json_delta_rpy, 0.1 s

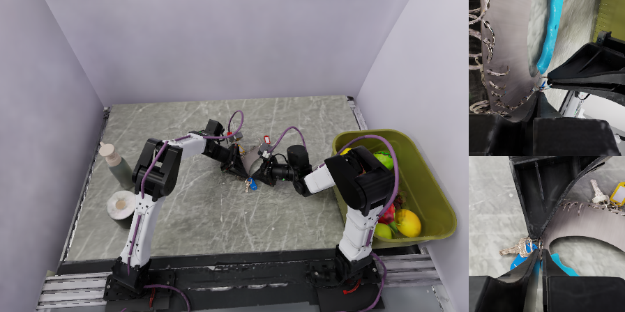R 347 -70 39, 37 85 -36, 91 -41 -2, 4. L 360 -35 31, -19 -84 -50, -16 -48 86, 2. Camera -141 19 881, 57 -2 -82, -6 -100 -2

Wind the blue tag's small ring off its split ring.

{"right": {"position": {"x": -0.4, "y": -0.1, "z": -0.8}, "rotation": {"roll": 1.7, "pitch": -0.7, "yaw": 0.0}, "grip": 0.01}, "left": {"position": {"x": 0.0, "y": -0.7, "z": 1.0}, "grip": 0.00}}
